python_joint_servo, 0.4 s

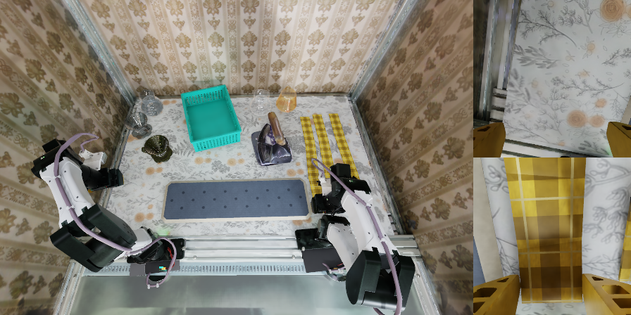R joints -14 47 23 -62 -1 -10, 104 -323 22, 7 0 -100, -4 -100 -1, 44. L joints 35 76 69 -73 6 28, 202 444 158, 19 2 -98, 18 -98 1, 70. Camera -124 1 852, 50 -1 -87, -7 -100 -3
right.servo_j([-0.242, 0.824, 0.407, -1.082, -0.024, -0.172])
right.gripper.move(0.044)
left.servo_j([0.617, 1.321, 1.197, -1.274, 0.100, 0.490])
left.gripper.move(0.070)

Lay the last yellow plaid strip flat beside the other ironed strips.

right.servo_j([-0.243, 0.816, 0.407, -1.089, -0.024, -0.171])
right.gripper.move(0.060)
left.gripper.move(0.071)
